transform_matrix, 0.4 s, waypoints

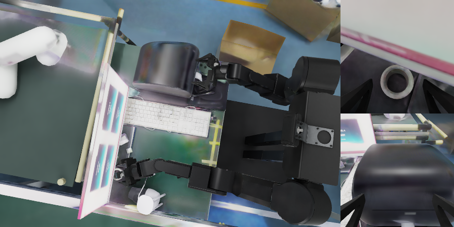R 373 -233 203, 92 0 -38, -1 -100 -2, 99. L 629 267 46, 75 34 -57, 41 -91 1, 75. Camera 424 126 1260, 2 -15 -99, -98 -19 1
right matrix: 0.385 -0.006 0.923 0.373 -0.021 -1.000 0.002 -0.233 0.923 -0.021 -0.385 0.203; gripper: 0.099
left matrix: 0.515 0.411 0.752 0.629 0.238 -0.911 0.335 0.267 0.824 0.007 -0.567 0.046; gripper: 0.075

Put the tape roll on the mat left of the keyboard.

left matrix: 0.523 0.412 0.746 0.639 0.243 -0.911 0.332 0.274 0.817 0.008 -0.577 0.023
